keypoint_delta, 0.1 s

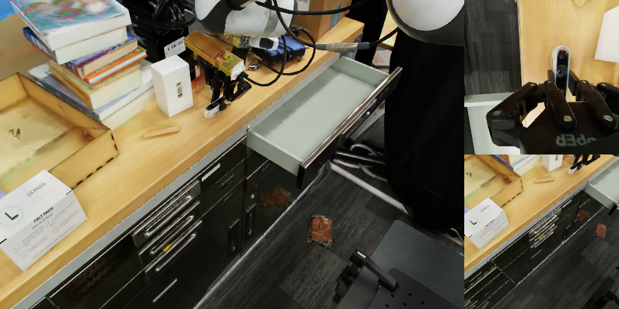R -32 561 704, -24 97 -10, -72 -12 68, 22. Camera 935, 0 73 69, 100 0 0

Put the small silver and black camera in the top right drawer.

R502460498486497511517502482
